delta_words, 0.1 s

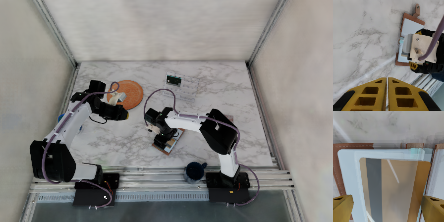R 2 933 367, 0 100 -3, 54 3 84, 68. L -181 791 430, 62 77 13, 76 -56 -33, 0. Camera 954, 1 86 51, 100 -1 0

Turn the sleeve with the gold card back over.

R left 3 up 5 near 5 tipnear 4 tipleft 3 open 6 L tipaway 0
